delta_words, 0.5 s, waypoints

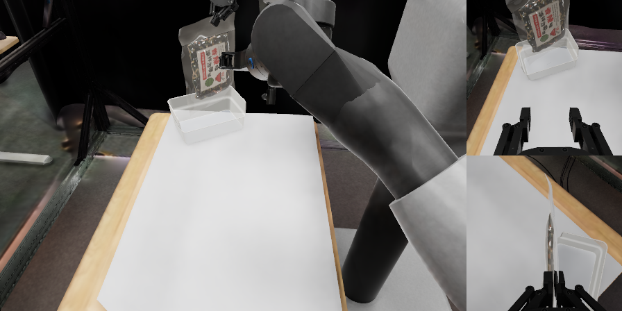R -54 328 911, -48 70 -53, -68 8 73, 2. L 13 267 540, -21 49 85, 98 15 15, 41. Camera 680, 0 66 75, 100 0 0

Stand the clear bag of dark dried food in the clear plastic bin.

R left 17 down 1 away 36 tipnear 3 cw 4 tipright 3 close 2 L right 0 open 1
